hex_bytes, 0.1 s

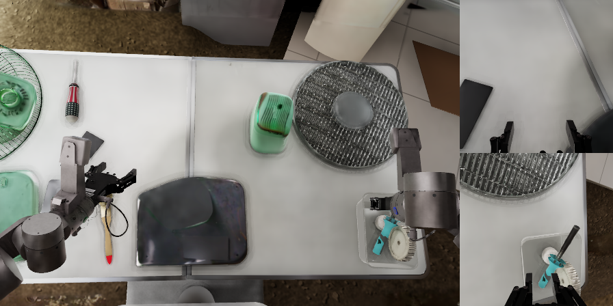R 400 734 111, 24 96 11, 97 -23 -11, 25. L -201 810 199, 28 70 66, 96 -17 -23, 70. Camera 878, 7 95 29, 100 -8 0

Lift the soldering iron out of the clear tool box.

7FD89786E814809936A8480080080080080080000F
